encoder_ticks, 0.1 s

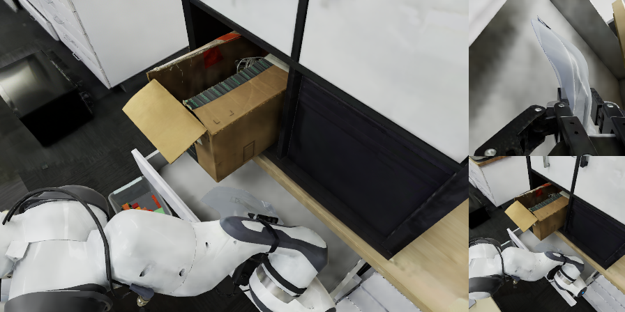R joints -33 71 -7 -68 64 94 -14, 623 -206 -44, 26 85 -45, 71 14 69, 26. Camera 357 -456 815, 37 43 -82, 73 -68 -3
1671,2851,1972,1279,2776,3123,1890,26

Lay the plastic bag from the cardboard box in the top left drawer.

1665,2896,1981,1331,2787,3130,1916,0
